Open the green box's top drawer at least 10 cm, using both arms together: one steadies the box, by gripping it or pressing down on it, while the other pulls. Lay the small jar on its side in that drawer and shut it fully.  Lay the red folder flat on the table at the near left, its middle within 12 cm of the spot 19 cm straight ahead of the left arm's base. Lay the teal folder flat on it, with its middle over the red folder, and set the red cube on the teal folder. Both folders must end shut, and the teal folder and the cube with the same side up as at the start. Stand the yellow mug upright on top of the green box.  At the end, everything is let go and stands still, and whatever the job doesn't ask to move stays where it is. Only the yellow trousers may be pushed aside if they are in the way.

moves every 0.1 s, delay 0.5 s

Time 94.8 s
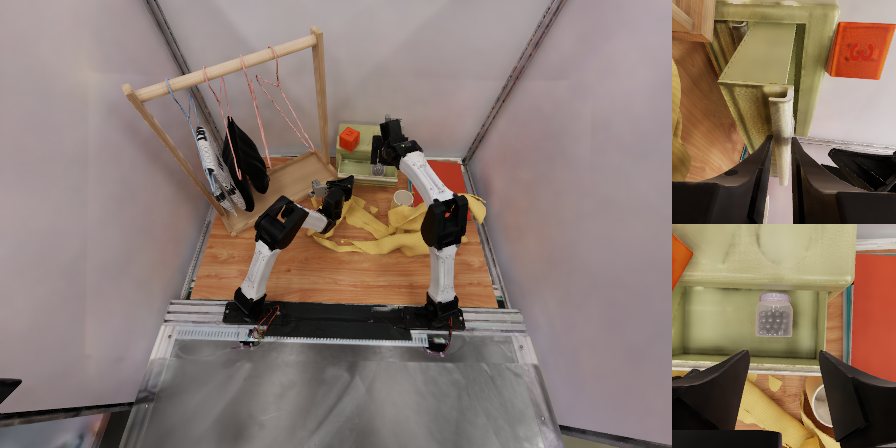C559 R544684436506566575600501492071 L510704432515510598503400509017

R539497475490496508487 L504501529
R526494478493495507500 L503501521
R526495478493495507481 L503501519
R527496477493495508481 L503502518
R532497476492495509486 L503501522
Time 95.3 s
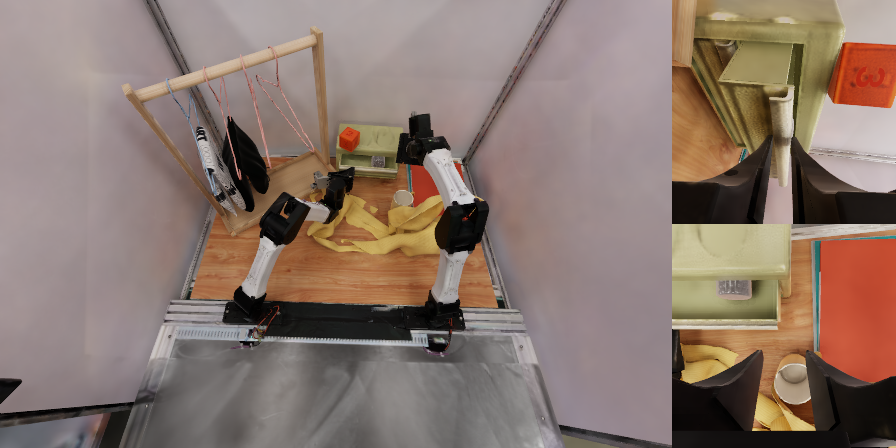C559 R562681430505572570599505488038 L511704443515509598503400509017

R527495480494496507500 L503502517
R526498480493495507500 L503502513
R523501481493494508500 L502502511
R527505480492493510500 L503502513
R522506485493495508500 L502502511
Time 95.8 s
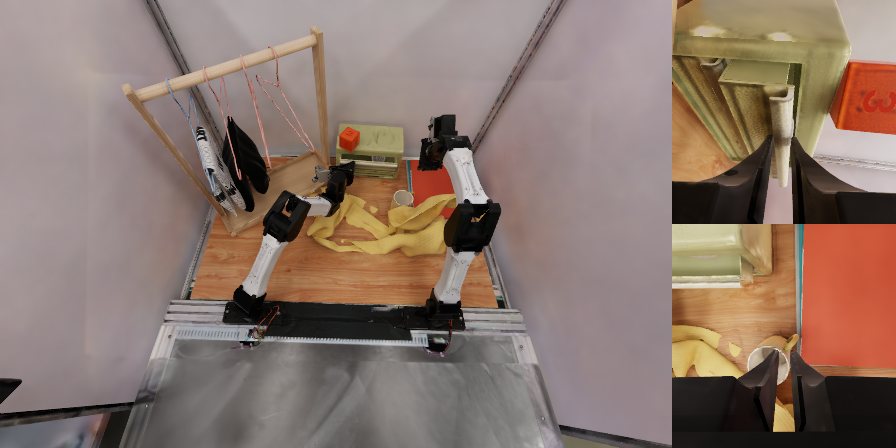C559 R576684425497580561599512489013 L512704451514509599503400509017

R524515484491495509495 L502502510
R521520482490494510495 L502502508
R523522480490493512500 L503502510
R519516483492494511500 L502502508
R521517482492495511500 L502502506
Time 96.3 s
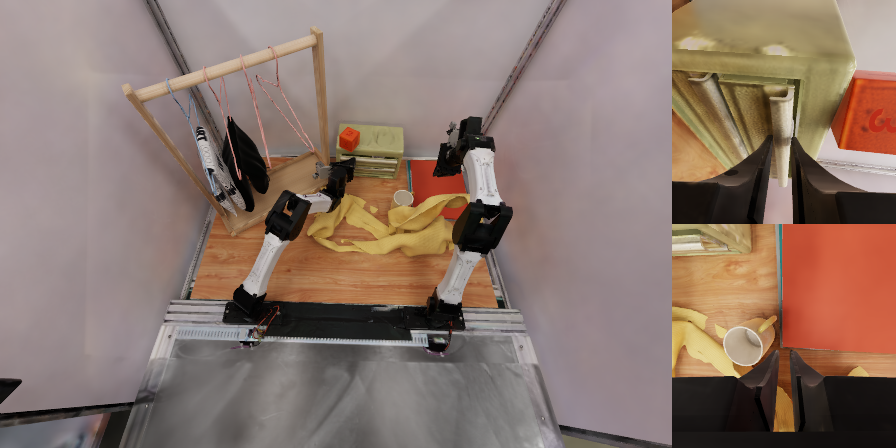C559 R589686418490584554598519489012 L512704456514509599503400509017

R519516482492493511500 L502502504
R522519480491493513500 L502502503
R516516483492494511500 L502503503
R515521478491495512500 L502503503
R511523476491494512500 L502502502
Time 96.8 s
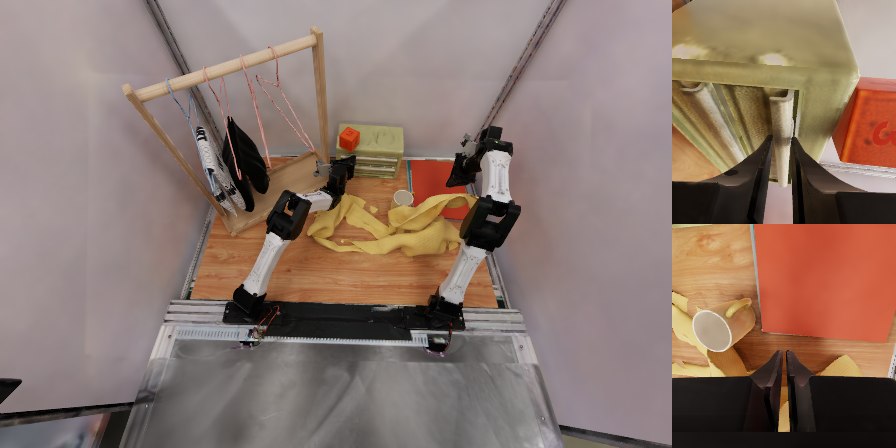C559 R601694412481588544596527488005 L512704458514509599503400509017

R509521478492494512500 L502502502
R506527478493495511500 L502502502
R502528477494496510500 L502502502
R497527478496496509500 L502502502
R495518486498496507500 L502502502
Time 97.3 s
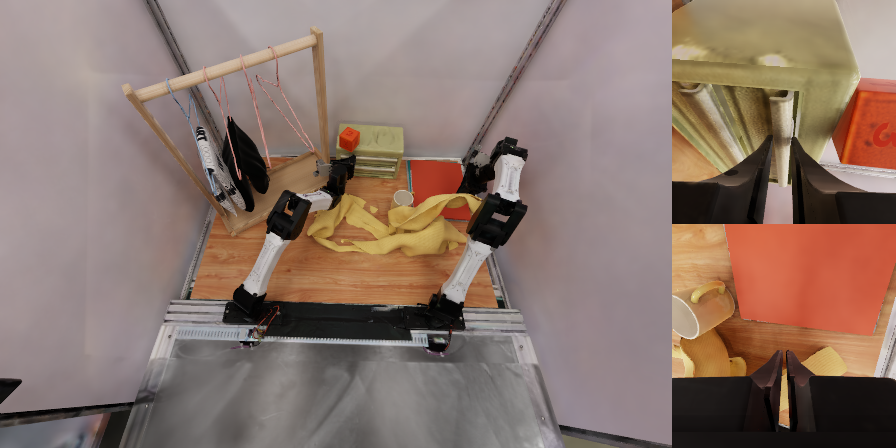C559 R611702406471589534593535488005 L512704459514509599503400509017

R496512492501497505500 L502502502
R497508495502498505500 L502502502
R496511492501499505500 L502502502
R497508492500499505500 L502502502
R498504494501499505500 L502502502
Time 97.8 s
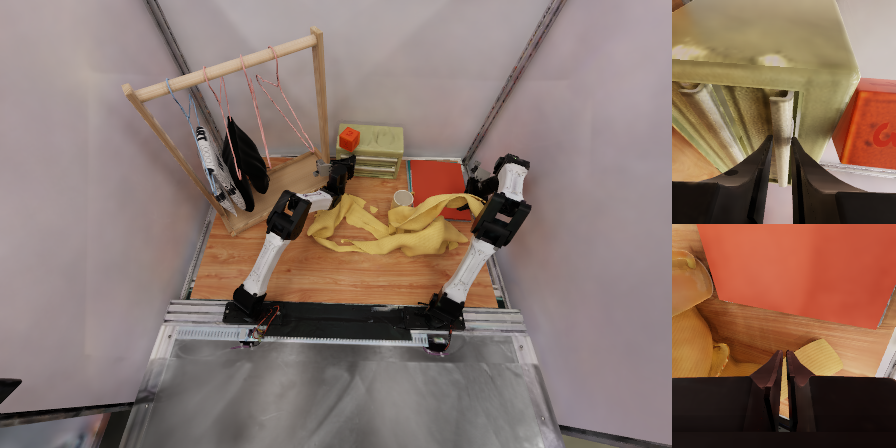C559 R614714398462589524590542488005 L512704459514509599503400509017

R498501495501499504500 L502502502
R496503494501500505500 L502502502
R495505492500500505500 L502502502
R495504492500500505500 L502502502
R497499495501500505500 L502502502
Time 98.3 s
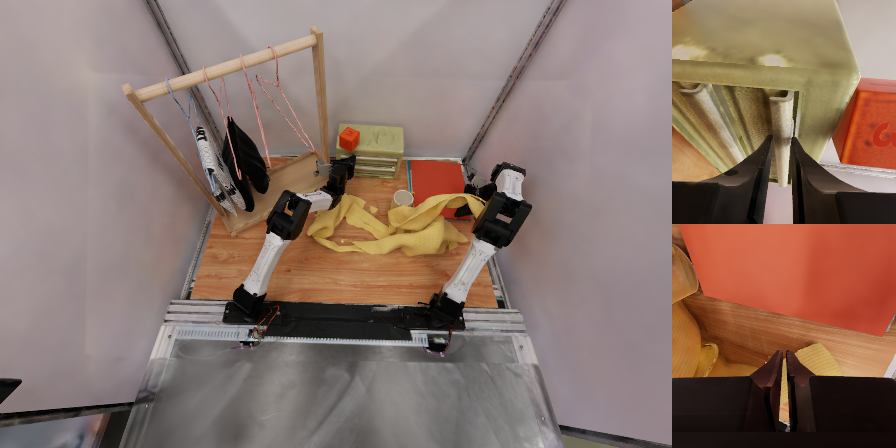C559 R614720396460589522590543490005 L512704459514509599503400509017

R497495497501500504500 L502502502
R496494498501500504500 L502502502
R495494498501500504500 L502502502
R495494498501500504500 L502502502
R495494498501500504500 L502502502
